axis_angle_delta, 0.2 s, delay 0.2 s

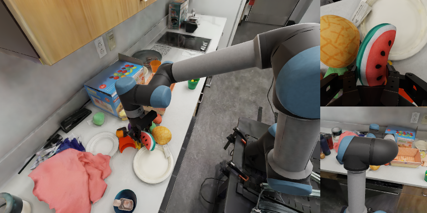R 556 174 63, -20 7 -98, 28 96 1, 46. Camera 342 486 685, 26 -62 -74, -92 -39 0

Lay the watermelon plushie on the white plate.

position: -2.1 3.9 2.1; rotation: 0.12 -0.15 0.98 41.1; gripper: 0.6
